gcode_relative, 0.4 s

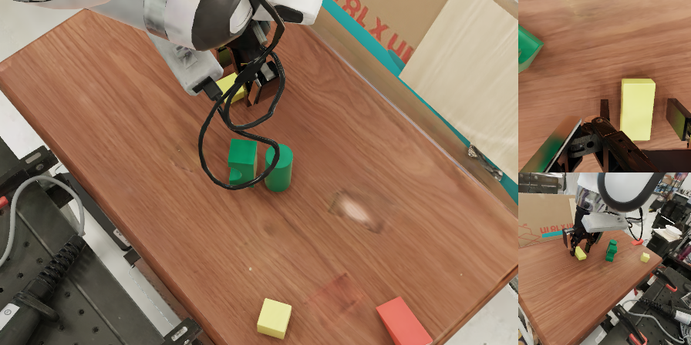R 589 94 19, 0 1 -100, 11 99 1, 58. Camera 290 -321 812, 27 34 -90, 78 -62 0

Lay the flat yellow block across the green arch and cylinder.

G91 G1 X-0.1 Y0.3 Z0.1 A0.0 B0.0 C0.0 S58.4
